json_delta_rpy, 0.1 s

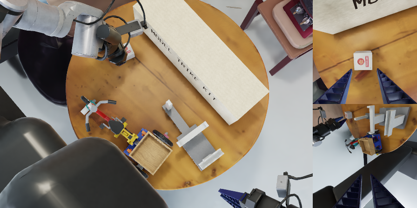R 250 -192 276, -23 78 -58, -14 -61 -78, 21. L 336 318 72, 28 -7 -96, -30 -95 -1, 54. Camera 166 -33 1312, 11 12 -99, 74 -67 0

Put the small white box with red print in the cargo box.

{"right": {"grip": 0.21}, "left": {"position": {"x": -1.2, "y": 0.5, "z": -0.3}}}
